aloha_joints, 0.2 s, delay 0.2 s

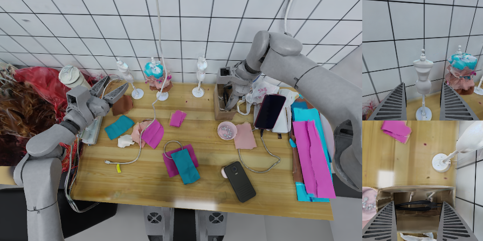R joints 15 -26 -107 -49 23 -19 66, 507 -199 92, 6 12 -99, 100 -3 5, 101. L joints 72 22 -13 -112 -13 41 -30, 524 268 206, 87 -35 -34, -37 -93 0, 78. Base. Camera 141 -9 788, 34 3 -94, 0 -100 -3
[1.262, 0.388, -0.219, -1.957, -0.234, 0.707, -0.531, 0.65, 0.266, -0.457, -1.866, -0.849, 0.409, -0.339, 1.153, 0.84, 0.000, 0.000, 0.000]

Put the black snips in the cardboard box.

[1.262, 0.388, -0.219, -1.957, -0.234, 0.707, -0.531, 0.67, 0.154, -0.347, -1.855, -0.615, 0.396, -0.220, 1.127, 0.80, 0.000, 0.000, 0.000]
